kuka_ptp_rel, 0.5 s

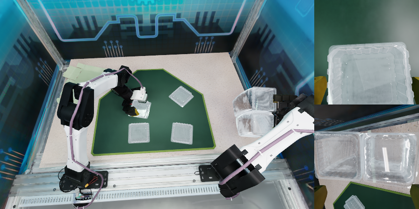R joints -62 60 74 -76 -18 43, 151 -473 255, 48 -24 -84, -85 9 -52, 92. L joints -23 122 91 -55 35 83, 348 59 51, -17 -54 -83, -96 29 0, 92. Camera -136 -6 824, 53 -3 -85, -6 -100 0

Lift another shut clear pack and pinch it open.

R: PTP_REL {A1 -0.12, A2 0.07, A3 -0.07, A4 -0.05, A5 -0.23, A6 -0.38}
R: GRIP(93.0)
L: GRIP(93.0)
